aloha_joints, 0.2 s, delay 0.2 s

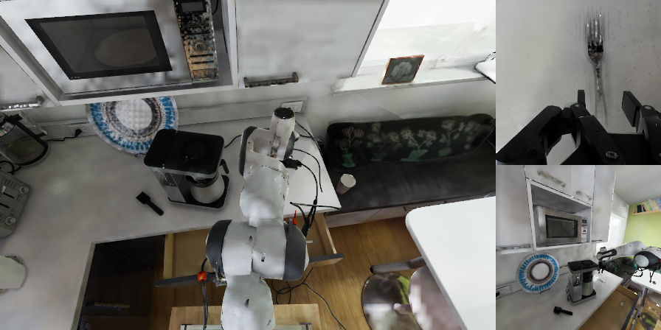R joints -1 30 -11 -88 7 118 -5, 685 -125 108, 0 0 -100, 17 98 0, 46. Camera 110 -3 1000, 55 0 -84, 0 -100 0
[-0.025, 0.523, -0.193, -1.533, 0.117, 2.065, -0.086, 0.52]

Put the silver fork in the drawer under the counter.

[-0.038, 0.607, -0.164, -1.379, 0.113, 2.001, -0.183, 0.54]
